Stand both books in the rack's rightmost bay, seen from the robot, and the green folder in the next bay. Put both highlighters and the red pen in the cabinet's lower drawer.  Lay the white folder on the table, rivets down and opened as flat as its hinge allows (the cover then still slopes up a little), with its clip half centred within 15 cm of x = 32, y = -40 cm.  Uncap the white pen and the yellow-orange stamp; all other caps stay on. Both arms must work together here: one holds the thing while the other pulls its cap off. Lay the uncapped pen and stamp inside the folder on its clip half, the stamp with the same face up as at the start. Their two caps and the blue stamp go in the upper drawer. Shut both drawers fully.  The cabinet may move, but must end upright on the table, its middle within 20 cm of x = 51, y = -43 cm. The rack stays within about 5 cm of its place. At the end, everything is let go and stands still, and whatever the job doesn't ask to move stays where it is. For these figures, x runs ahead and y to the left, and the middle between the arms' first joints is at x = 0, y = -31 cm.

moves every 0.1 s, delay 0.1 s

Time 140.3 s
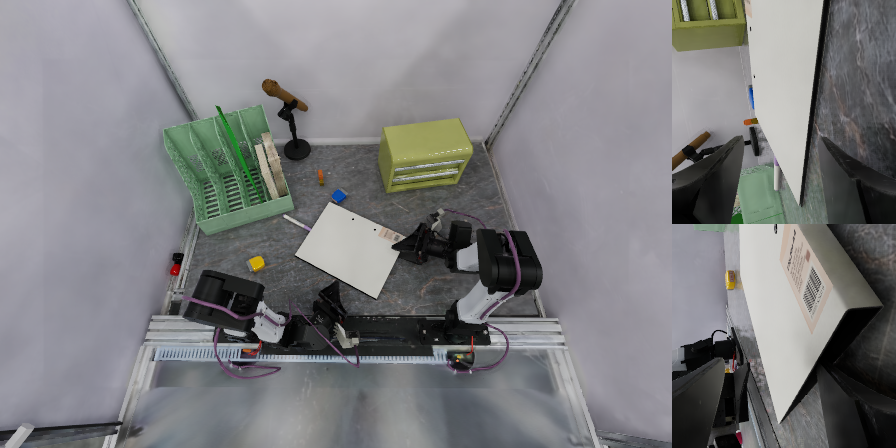C561 R540727353414529543533594504069 L494726320565531569483595473053

R499501507521504487500
R499502506517504489500
R499503505513504490500
R499503504511503491500
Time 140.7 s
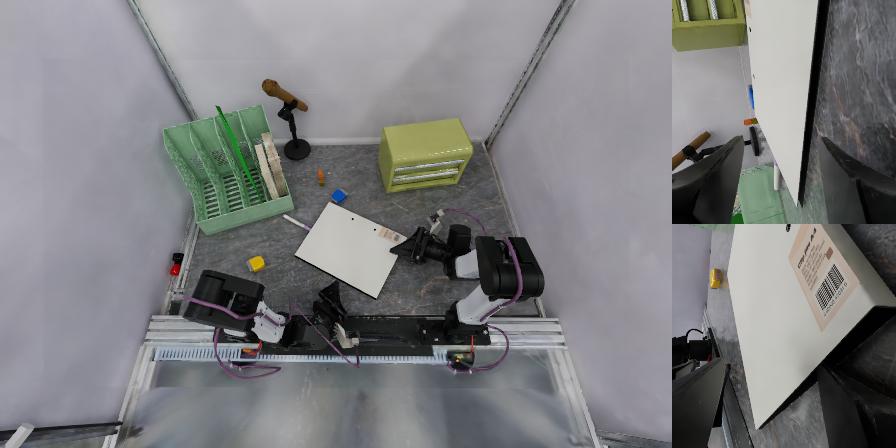C561 R539727352416528547540590518069 L494726320565531569483595473053

R499503504509503492500
R501503505507503494500
R501503506505503495500
R501503506504503495500
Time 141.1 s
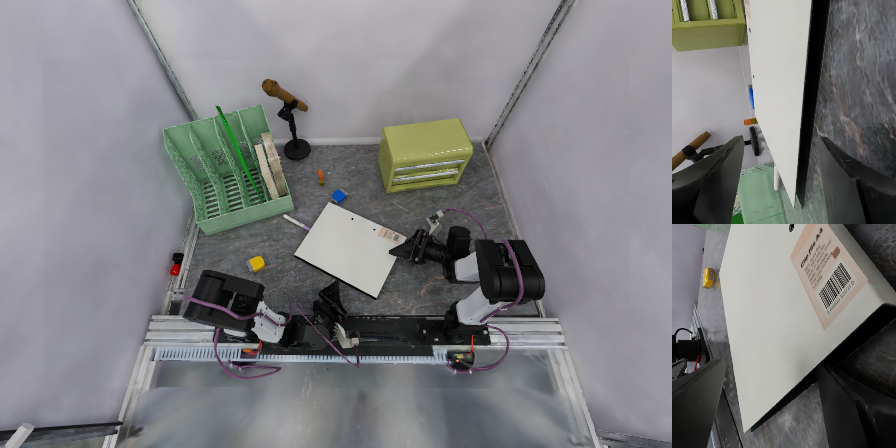C561 R538727352417528549542588522069 L494726320565531569483595473053

R501503506504503495500
R501503506504503495500
R501503506504503496500
R502503505503503496500
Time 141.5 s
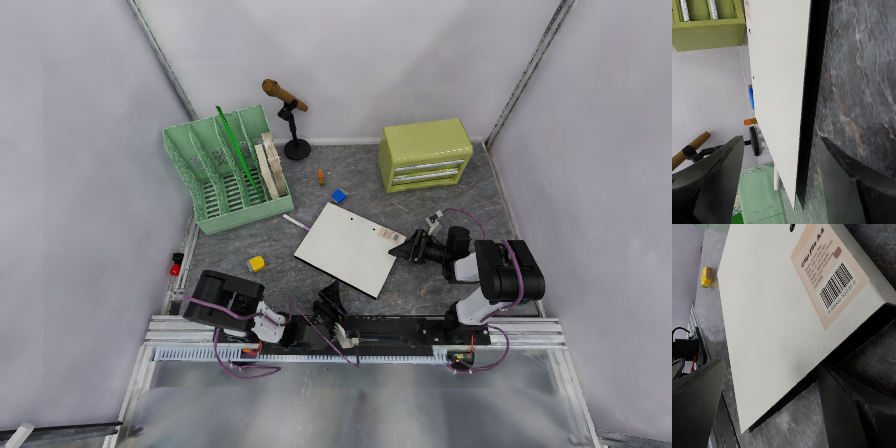C561 R538727352417528549543587524069 L494726320565531569483595473053

R502503505501503497500
R503503505500503498500
R503503504500503498500
R503503504
